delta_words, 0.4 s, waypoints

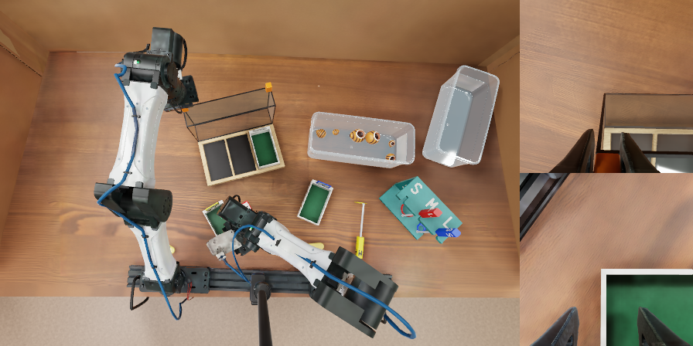R -82 831 -37, -43 86 -25, -52 -1 85, 35. L -210 674 343, -8 96 25, 97 1 25, 16. Camera 862, 0 98 20, 100 0 0

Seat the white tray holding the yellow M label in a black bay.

R near 1 close 35 L right 4 down 4 near 3 tipnear 1 cw 1 close 5
